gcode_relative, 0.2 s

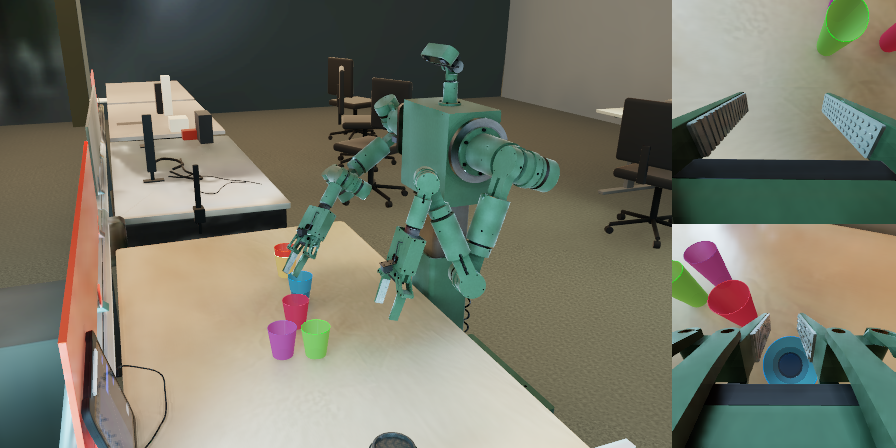R 527 14 121, 59 32 -74, 43 -90 -5, 34. L 398 428 163, 29 -1 -96, -3 -100 0, 85. Camera 983 1680 902, -32 -88 -34, -94 34 0

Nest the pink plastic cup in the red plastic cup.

T1 G91 G1 X12.4 Y41.1 Z-3.3 A2.6 B0.0 C-0.5 S36.1
